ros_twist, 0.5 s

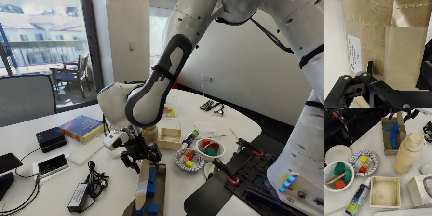R 373 291 144, -28 -24 -93, -65 -67 36, 76. Camera 22 541 631, 67 -59 -46, -65 -76 2

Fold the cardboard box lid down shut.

twist: {linear: {x: -0.044, y: -0.045, z: -0.077}, angular: {x: 0.06, y: -0.06, z: 0.01}}
gripper: {position: 0.076}
